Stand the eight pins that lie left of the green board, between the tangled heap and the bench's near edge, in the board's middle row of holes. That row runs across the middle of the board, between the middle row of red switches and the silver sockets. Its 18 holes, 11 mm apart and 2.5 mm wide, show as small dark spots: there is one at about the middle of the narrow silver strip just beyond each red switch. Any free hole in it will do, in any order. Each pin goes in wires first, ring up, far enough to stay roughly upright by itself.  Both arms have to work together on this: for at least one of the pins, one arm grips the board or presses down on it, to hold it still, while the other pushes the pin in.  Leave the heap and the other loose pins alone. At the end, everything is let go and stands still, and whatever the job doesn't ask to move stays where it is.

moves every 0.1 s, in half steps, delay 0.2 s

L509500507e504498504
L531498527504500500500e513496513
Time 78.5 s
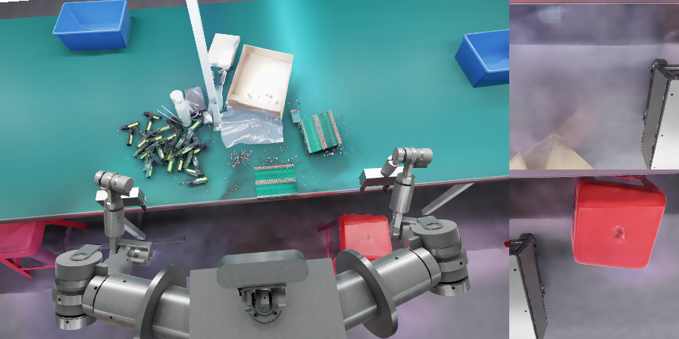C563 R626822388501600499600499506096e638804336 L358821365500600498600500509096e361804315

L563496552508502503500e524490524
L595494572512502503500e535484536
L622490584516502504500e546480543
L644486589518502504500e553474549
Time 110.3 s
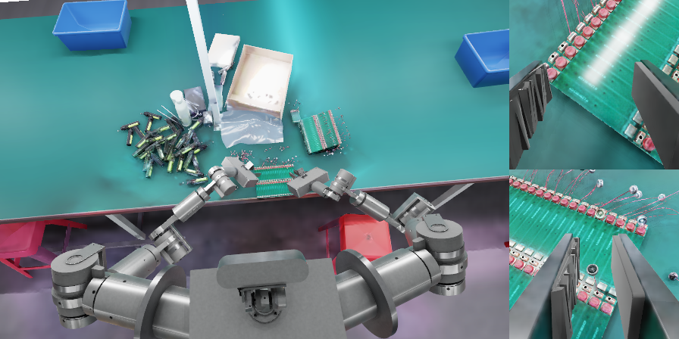C563 R537828414459564565586503551017e644801342 L494836420552576538567491426043e403792329

L457508508468458503500e520478518
L455506504465452505500e522476518
L454504499465450505500e522474520
L452500495467448507500e522472520
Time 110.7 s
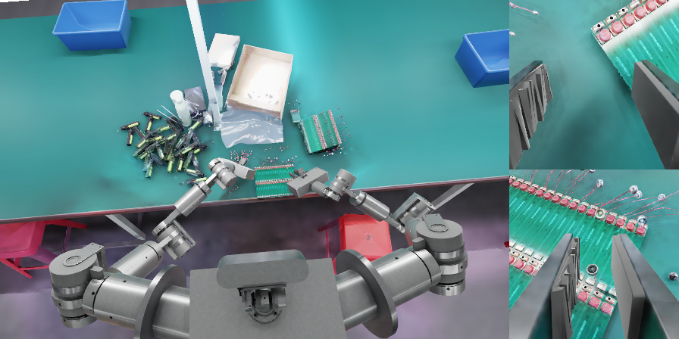C563 R537828414459564565586503551017e644801342 L486838421542584534584479450043e407789332

L451498491467446507500e522472518
L453494487469446507500e522472518
L456490482471446509500e522472518
L458488480475448512500e521472516
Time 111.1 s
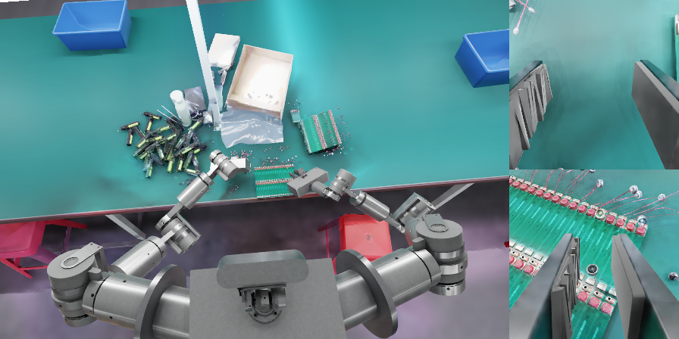C563 R537828414459564565586503551017e644801342 L474839419524595522597476499043e412783337

L460486478477452512500e521472514
L464484476479456510500e519474514
L470482477483460510500e515476512
L476484482487466511500e515478510
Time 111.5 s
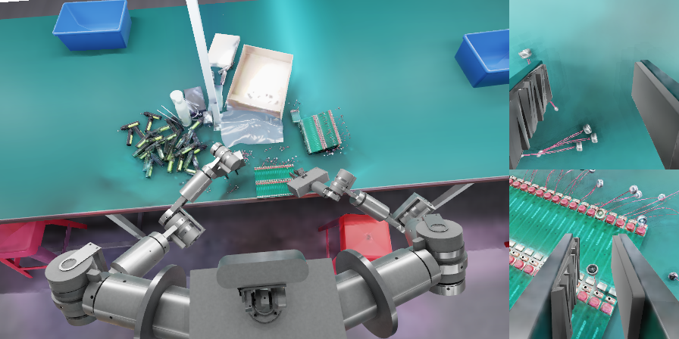C563 R537828414459564565586503551017e644801342 L464837415510599510591487540043e416777340

L481486484489472509500e513482507
L487488487491480507500e507486507
L493492491496490504500e504492504
L496496498e502498500
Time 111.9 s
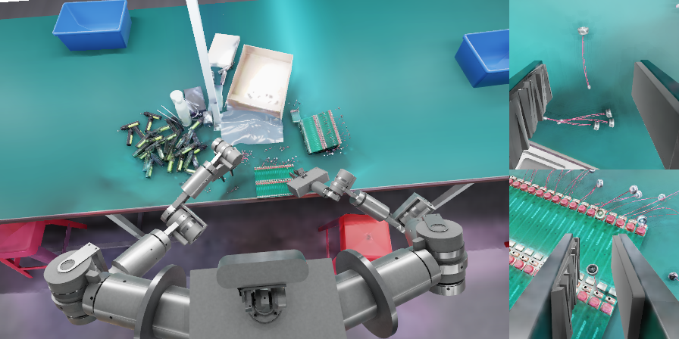C563 R537828414459564565586503551017e644801342 L459834410501600501579498562043e418773342

hold
hold
hold
hold
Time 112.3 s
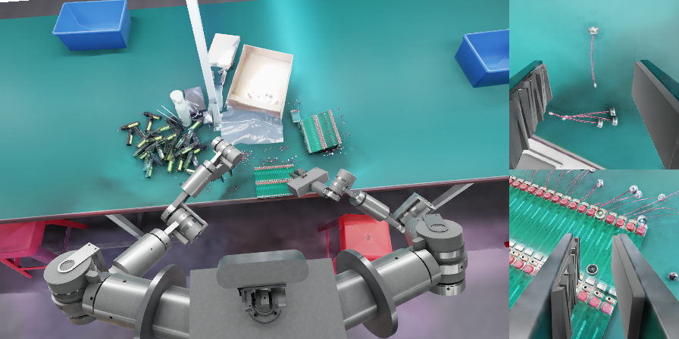C563 R537828414459564565586503551017e644801342 L459833410500600500577500564043e419773342

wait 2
L500508500500500500469
L502516500500498500469
L500518498500500502489
L500516498
L500514500
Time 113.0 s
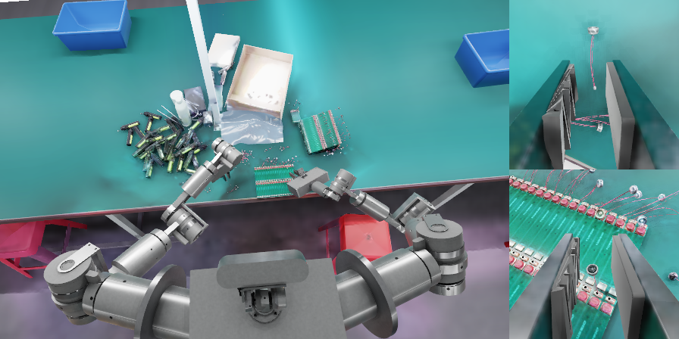C563 R537828414459564565586503551017e644801342 L459835410500600500577500564014e419773342

L500508500e487500507
L500508500e485500509
L496510502
L498510500
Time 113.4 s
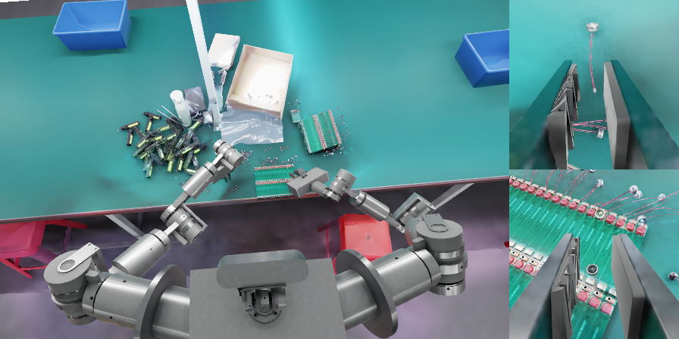C563 R537828414459564565586503551017e644801342 L459838410500600500577500564013e418773342

L500510500
L500508500
L500508500
L500508500
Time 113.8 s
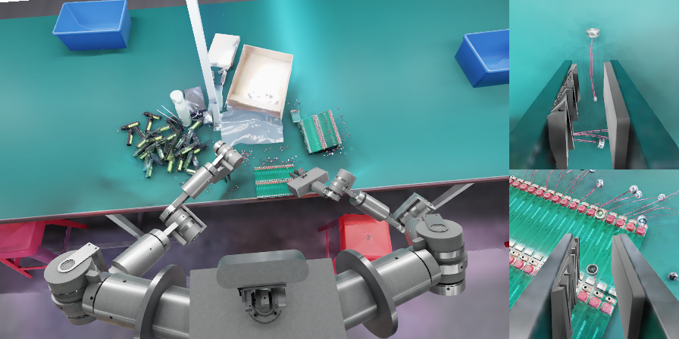C563 R537828414459564565586503551017e644801342 L459840410500600500577500564013e417773342

L500506500e487498507
L500506500e485498509
L496504502
L498504500
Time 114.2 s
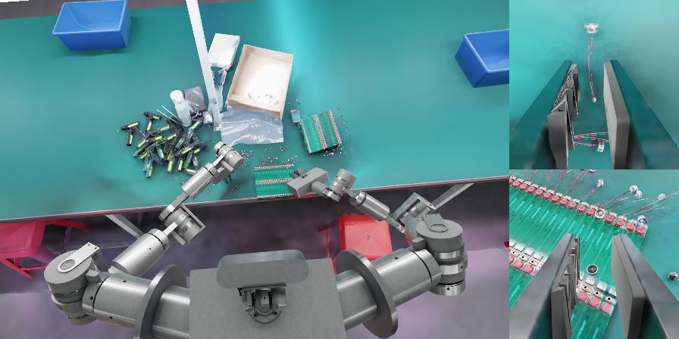C563 R537828414459564565586503551017e644801342 L460841409500600500577500564013e416773343

hold
L500504500
L500504500
L500504500
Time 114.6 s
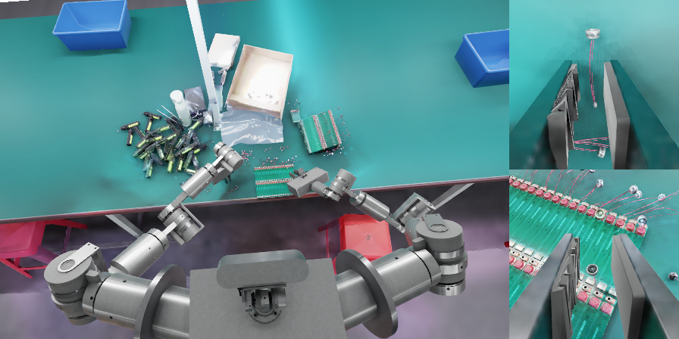C563 R537828414459564565586503551017e644801342 L459842410500600500577500564013e415773343

L500506500
L500506500
L500504500e487498507
L500504500e487498509
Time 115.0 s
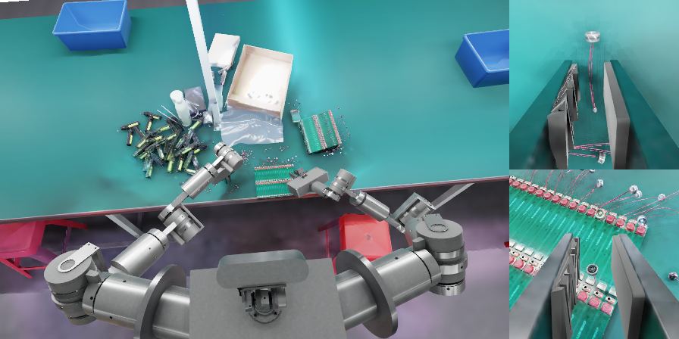C563 R537828414459564565586503551017e644801342 L459843410500600500577500564013e416773343

L496504502
hold
hold
hold
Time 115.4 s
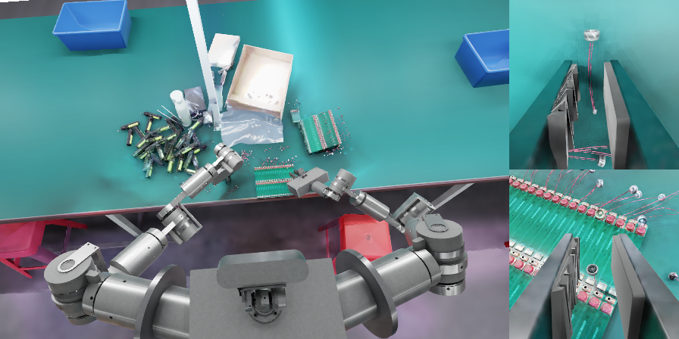C563 R537828414459564565586503551017e644801342 L459844410499600500577500564013e414773344

hold
L498502502500498500500
L498506502
L498506500
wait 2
L500502502
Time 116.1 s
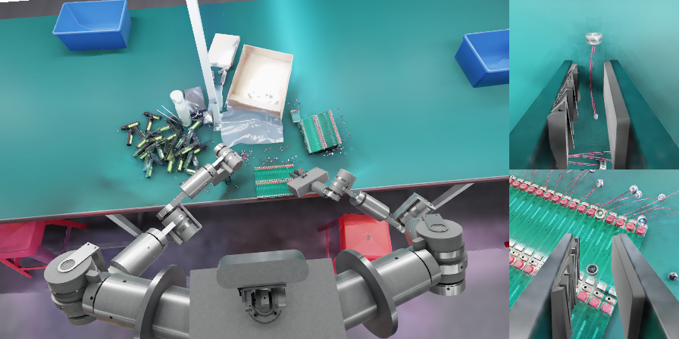C563 R537828414459564565586503551017e644801342 L459845410500600500577500564013e414773344

hold
hold
L500500500500500500495
L500500500500500500495
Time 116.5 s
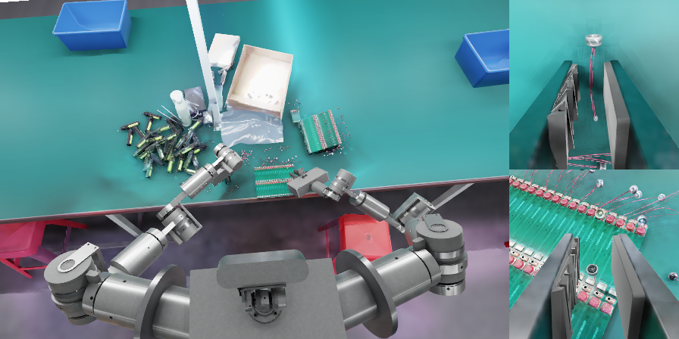C563 R537828414459564565586503551017e644801342 L459845410500600500576500564013e414773344

L500500500500500500495
L500500500500500500495
hold
hold
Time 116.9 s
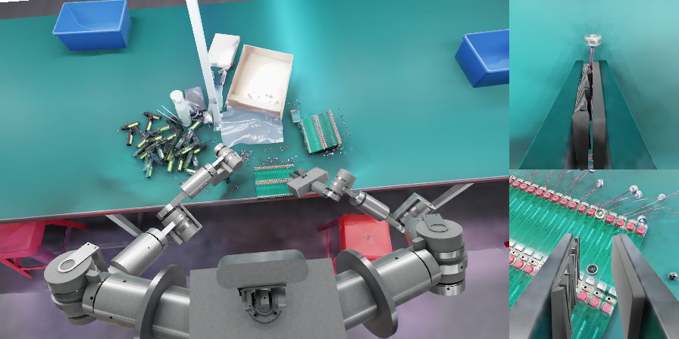C563 R537828414459564565586503551017e644801342 L459845410500600500576500564001e414773344

hold
L500488500
L500476500
L500476500e487494511
L500476500e485492513
L498474504
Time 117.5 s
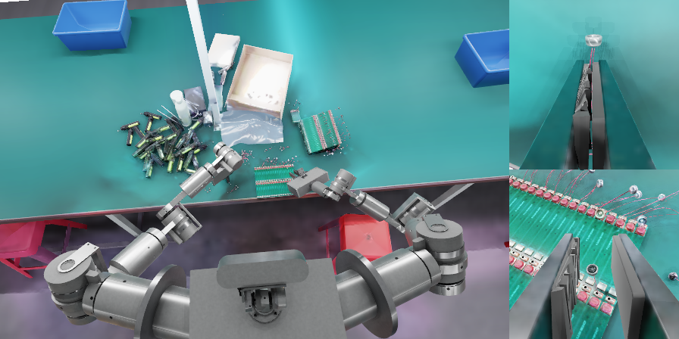C563 R537828414459564565586503551017e644801342 L459842410500600500577500564001e414773344

L500476502
L500488500
hold
hold
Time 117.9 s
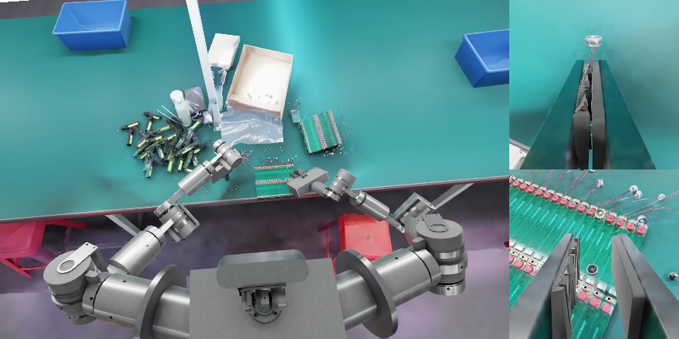C563 R537828414459564565586503551017e644801342 L459837410499600500577501564001e412771346

hold
L502500500500502498500e498502500
L506502501502508496500e496506498
L512504501504518496500e497512494
L520506500507528495500e495518489
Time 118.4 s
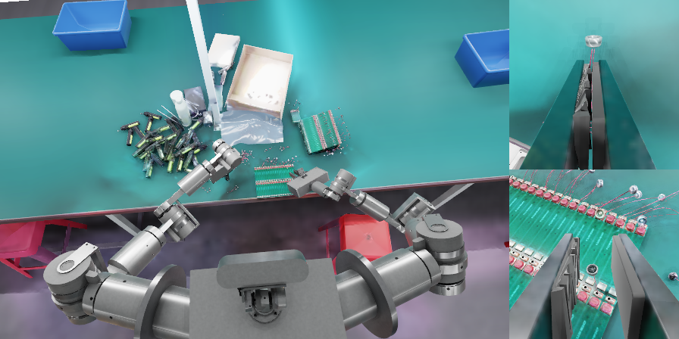C563 R537828414459564565586503551017e644801342 L459837410500600500577500564001e412771346

L526506499511534491500e489526485
L528504499513540491500e486532479
L530504497515544491500e488534477
L535500493519548490500e485538472
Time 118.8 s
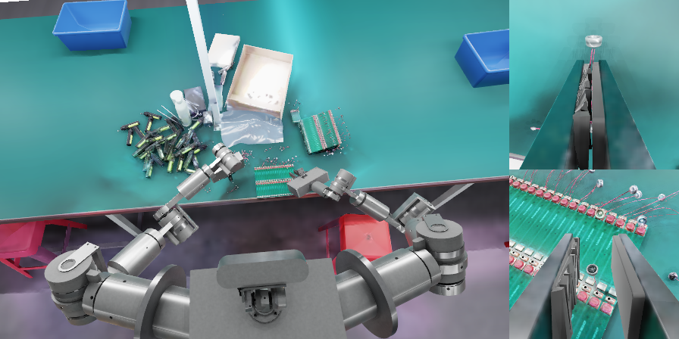C563 R537828414459564565586503551017e644801342 L463838410505600506588493547001e410775344

L535498491521552490500e481540470
L535496491523554492500e481538470
L535490489527554493500e481538468
L534486485527552493500e481540464
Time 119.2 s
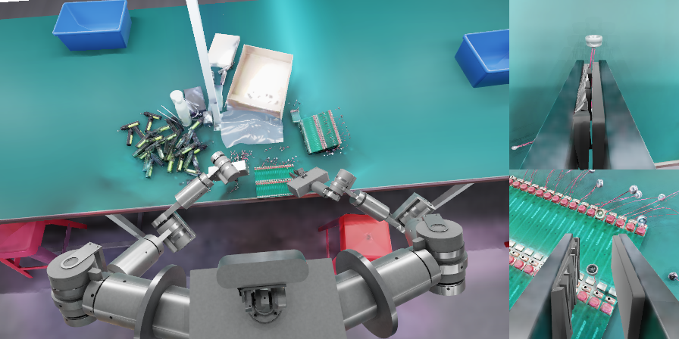C563 R537828414459564565586503551017e644801342 L472837409518597517598481505001e407784338

L530482483527550495500e483536466
L528478485531550495500e481534466
L524476484530546497500e481532466
L520474482530542499500e483528466
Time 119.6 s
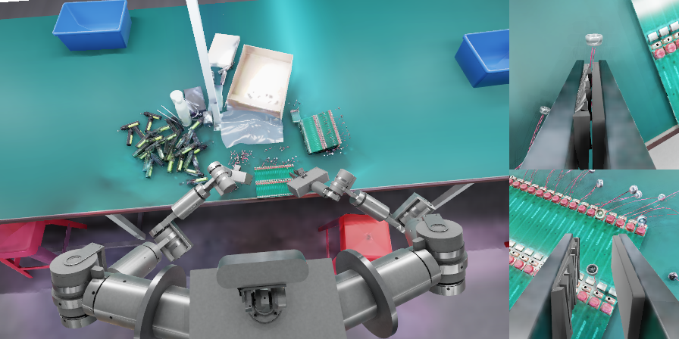C563 R537828414459564565586503551017e644801342 L479833407531591528590481462001e403791331

L518472482528538499500e483526468
L514474483526532499500e485522472
L509476487524526500500e486520475
L507480489518522500500e490514481
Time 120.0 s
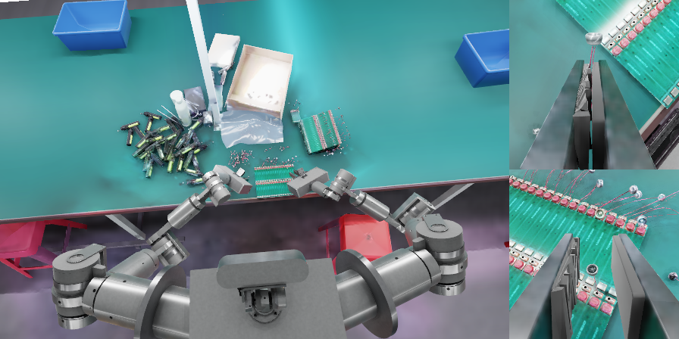C563 R537828414459564565586503551017e644801342 L483827404542583536573492433001e400797324

L505484490512516499500e493510485
L501490494508508501500e495506491
Le496502496
hold
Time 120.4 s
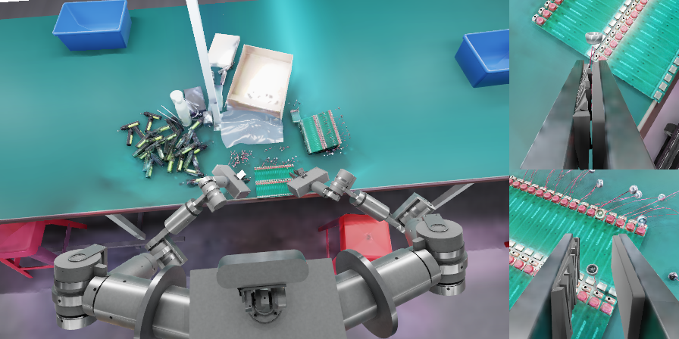C563 R537828414459564565586503551017e644801342 L485823401548579540563501422001e398800321

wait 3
R480496498493502507500e485500505
R429488491477508528500e450502513
R369474481457516548500e412502519
R332454469442518559500e385498525
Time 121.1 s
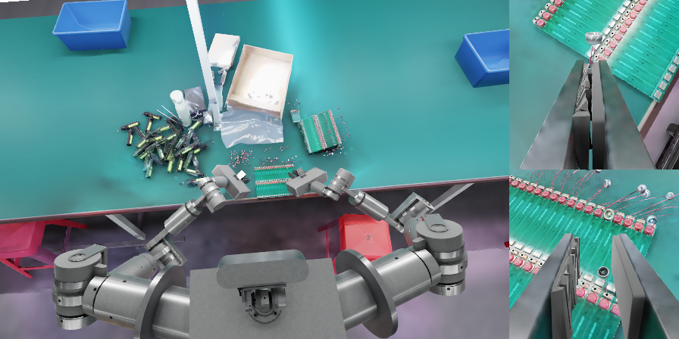C563 R533828413456565562586511549017e640801343 L485823401548578540563502422001e398800320

R327436461438516560500e381492520
R353436459445514549500e398488514
R406454471465508529500e433490509
R463480488487502511500e474494503
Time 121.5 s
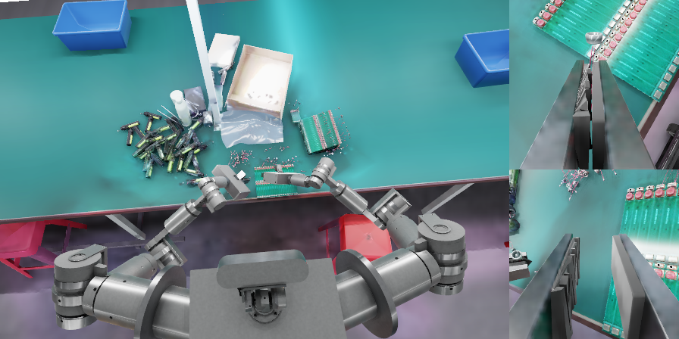C563 R500818406436564541576561522017e620801347 L485823401548578540563502422001e398800320

R492496497
hold
hold
hold
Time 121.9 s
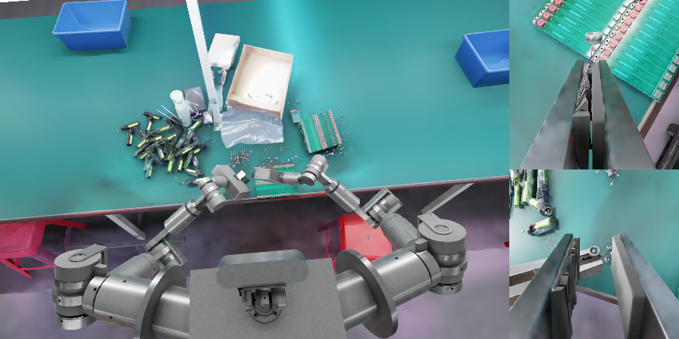C563 R492814404431563536571570514017e613800348 L485823401548578540563502422001e398800320

R489508505e494500499
R471524511e480498498
R469528511e476498498
R485514505e488500497
R496504500
hold
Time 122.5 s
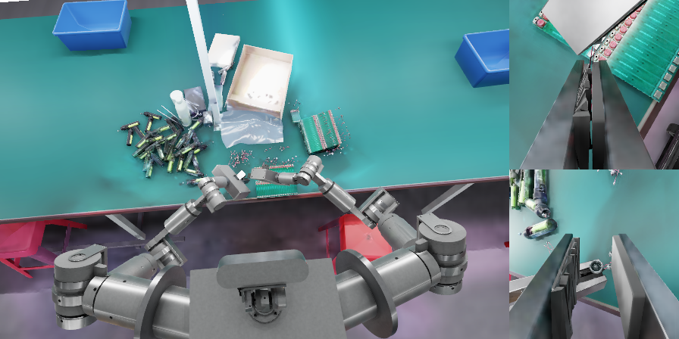C563 R488818405431563536570570513017e610799348 L485823401548578540563502422001e398800320

hold
hold
R500500500500500500489
R500500500500500500489
hold
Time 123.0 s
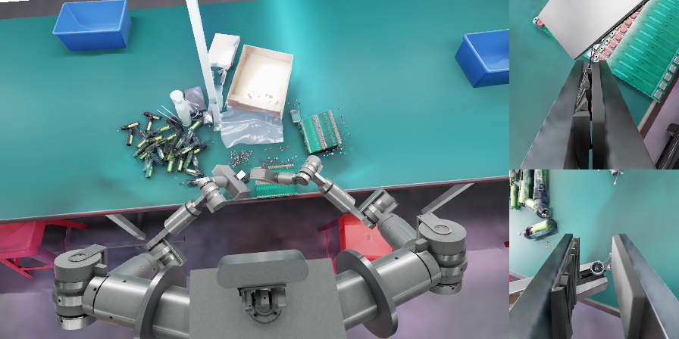C563 R487818406431563536570570514013e609799348 L485823401548578540563502422001e398800320

hold
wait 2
R500500500500500500508 L502500500500500500540
L500500500500500500540
L500500500500500500520
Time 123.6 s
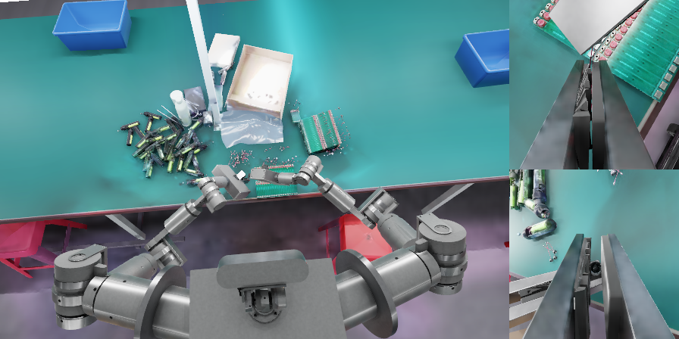C563 R487818406431563536571570514006e609799348 L485823401548578540563502422011e398800320

hold
hold
hold
hold
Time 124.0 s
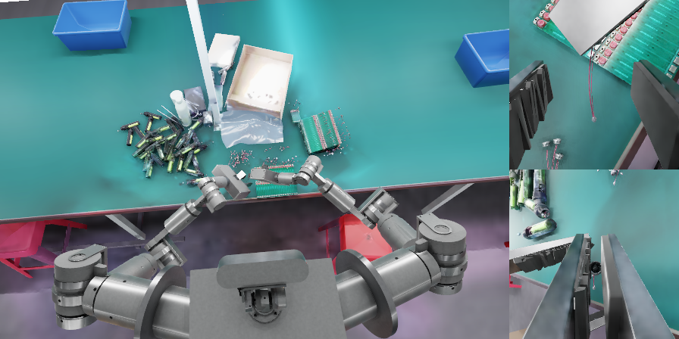C563 R487818406431563536571570514006e611799348 L485823401548578540563502422042e398800320

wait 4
R523510508511498491500e516500504
R584534528540490466500e555500509
R646552547566484440500e595498515
R676546550575482429500e615494513
R665526540565484434500e608490509
R610510523542490458500e572490503
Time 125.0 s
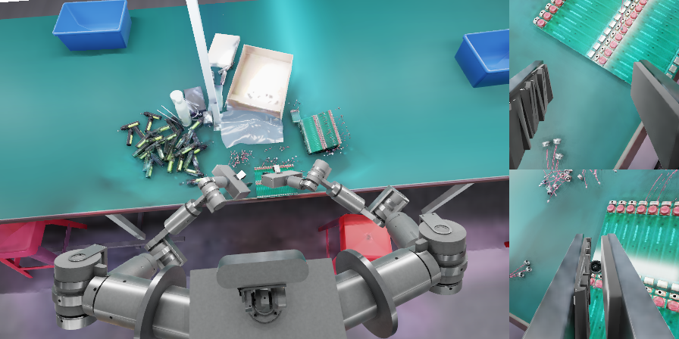C563 R509826412448566554585534540006e622799349 L485823401548578540563502422042e398800320

R543502508516496483500e530496501
R508502503
hold
hold
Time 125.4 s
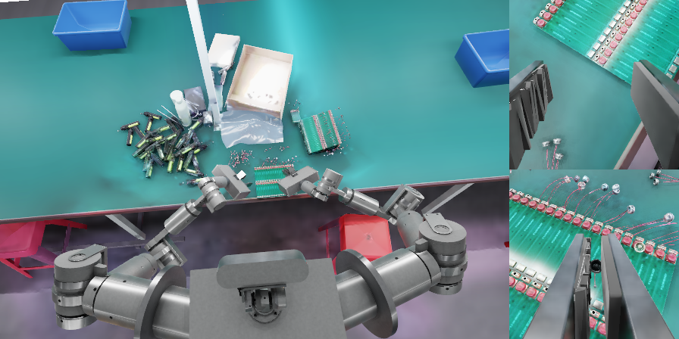C563 R528828417461562568587500550006e636798350 L485823401548578540563502422042e398800320

hold
R505502492e509502495
R512508477498500502500e517506488
R515510475e519506486
R509504489e511502493
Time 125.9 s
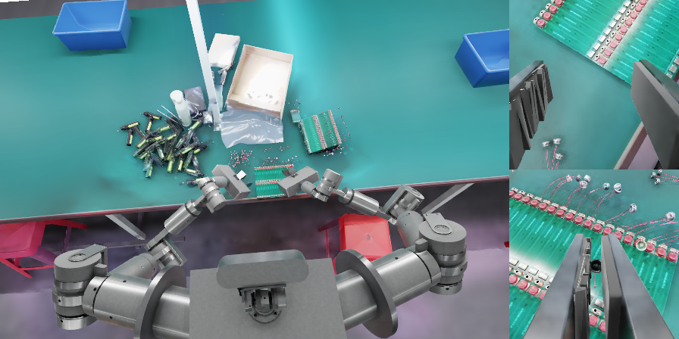C563 R528828415461562568587500550006e636798350 L485823401548578540563502422042e398800320

hold
hold
hold
hold
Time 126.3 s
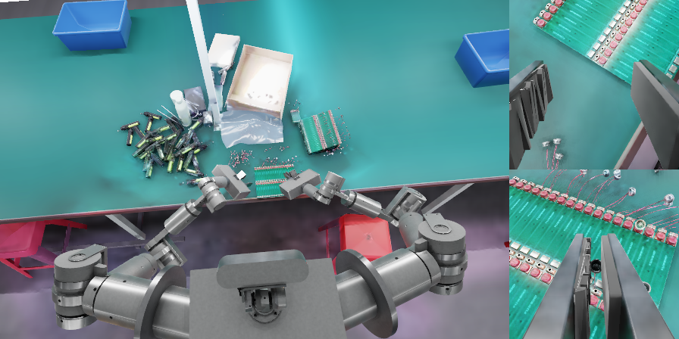C563 R530829413460563567587501550006e638799349 L485823401548578540563502422042e398800320

R500502500498498500500
hold
R500502500
R500504500
hold
R500504498
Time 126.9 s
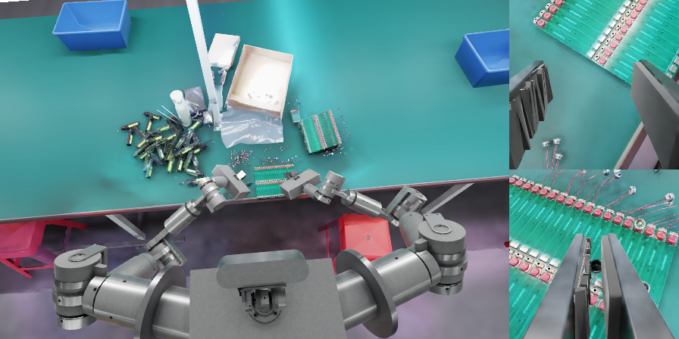C563 R530829413460563567586501550006e638799349 L485823401548578540563502422042e398800320

hold
hold
hold
hold
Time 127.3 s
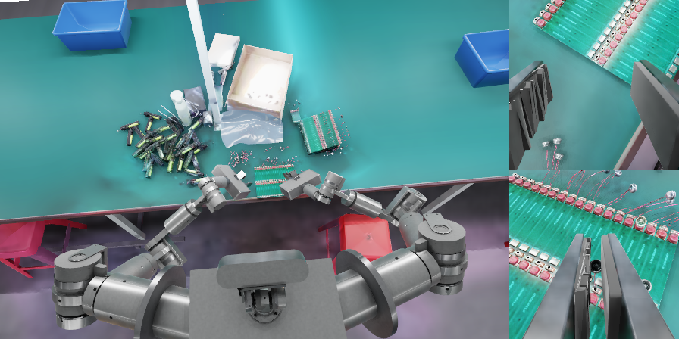C563 R530830413460563567586501551006e638799349 L485823401548578540563502422042e398800321

L500506500500502502500e502498504
L502520502499510510500e507490515
L502534504496520522500e517476530
L497542506493528529500e526466543
L491544507491536533500e529458549
L483542506489538533500e531450551
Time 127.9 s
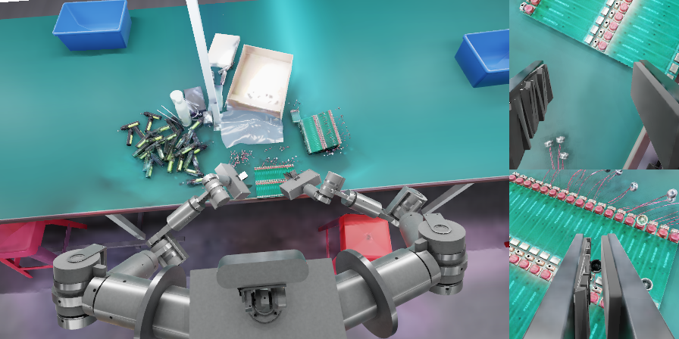C563 R530830413460563566586501551006e638799349 L485829402542585533553507415042e400796325

L477532506489538533500e529446551
L471524505487538531500e529444549
L470512503485536525500e528446545
L470504501486530519500e523452536
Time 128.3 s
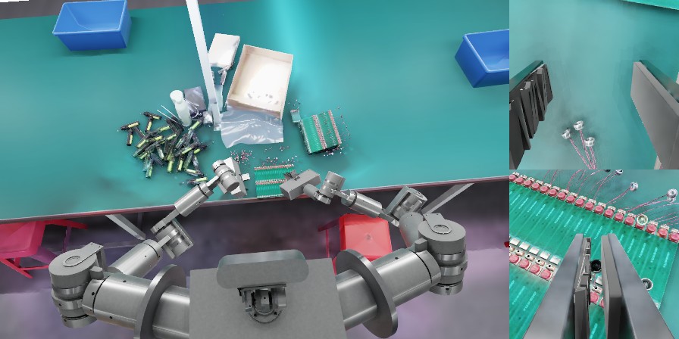C563 R530830413460563566586501551006e638799349 L480838402526596514524508403042e406786335

L476500502488522515500e518462526
L486496501493512509500e511476515
L496496502e503492506
hold
